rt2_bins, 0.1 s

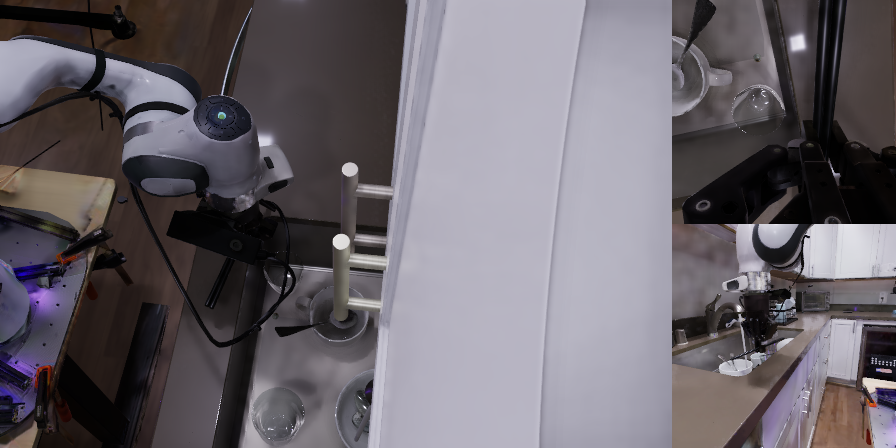R 471 105 60, -5 2 -100, -98 21 6, 13. Camera 697 -439 1135, -6 48 -87, 99 12 0

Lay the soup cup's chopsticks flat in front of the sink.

0 125 129 120 128 128 132 255
